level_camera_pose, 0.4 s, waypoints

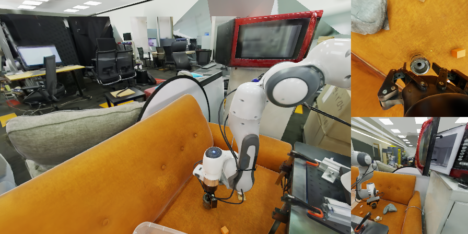R 150 781 453, 0 100 -1, 12 -1 -99, 83. Camera 884, -2 49 87, 100 4 0
R538695363500600499512499401083

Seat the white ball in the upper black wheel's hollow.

R575681375509599493492494401058
